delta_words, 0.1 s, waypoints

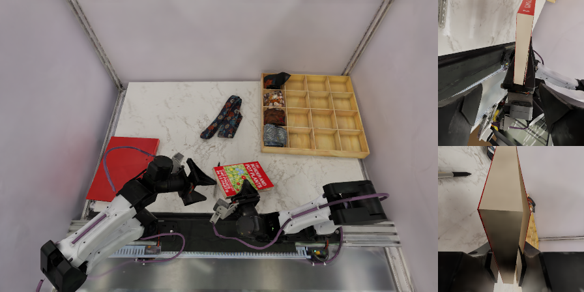R 67 830 309, -36 15 92, 29 -92 26, 19. L -64 788 278, 80 53 27, 44 -83 33, 84. Camera 955, -2 87 49, 100 3 0

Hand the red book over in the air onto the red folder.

R left 18 up 6 near 3 tipnear 2 ccw 3 tipleft 5 close 19 L right 6 up 17 away 9 tipaway 2 ccw 2 tipright 3 open 1
